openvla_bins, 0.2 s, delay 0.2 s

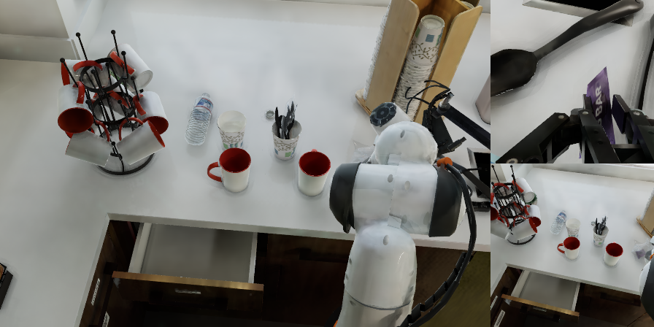R 525 21 1453, 58 40 71, 14 81 -57, 27. Camera 1245, 0 -60 -80

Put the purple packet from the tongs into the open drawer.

128 127 128 128 128 128 26
